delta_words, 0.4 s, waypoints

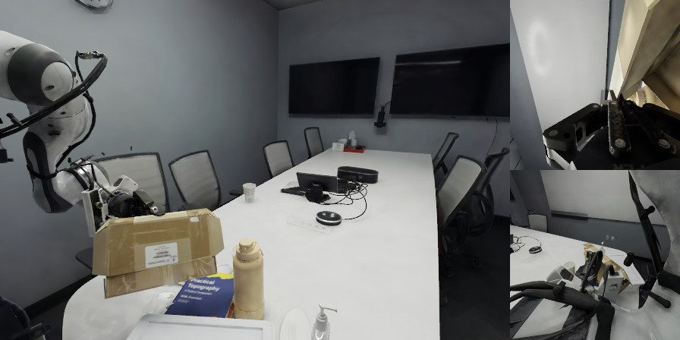R -269 298 631, 90 1 -44, -1 100 0, 3. Camera 638, 0 26 97, 100 1 0

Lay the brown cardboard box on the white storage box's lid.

R right 35 up 17 near 57 cw 10 tipright 1 close 3
